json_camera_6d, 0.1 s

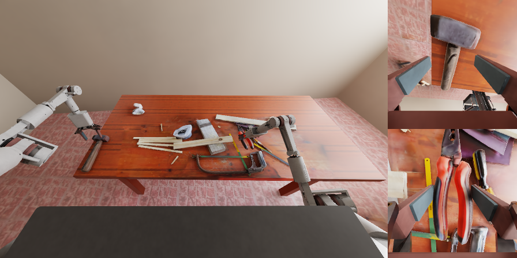R 341 62 884, -4 29 96, 99 -12 8, 65. L -648 61 857, 6 80 60, 97 -20 17, 78. Base. Camera 768, 0 -64 -77
{"right": {"position": [0.341, 0.062, 0.884], "rotation": [-0.138, -0.950, 0.280, 0.989, -0.120, 0.082], "gripper": 0.065}, "left": {"position": [-0.648, 0.061, 0.857], "rotation": [-0.252, -0.570, 0.782, 0.966, -0.197, 0.167], "gripper": 0.078}, "base": [0.000, 0.000, 0.000]}

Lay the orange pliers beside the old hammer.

{"right": {"position": [0.341, 0.055, 0.875], "rotation": [-0.139, -0.950, 0.280, 0.989, -0.120, 0.081], "gripper": 0.024}, "left": {"position": [-0.648, 0.061, 0.857], "rotation": [-0.251, -0.570, 0.782, 0.966, -0.197, 0.167], "gripper": 0.078}, "base": [0.000, 0.000, 0.000]}
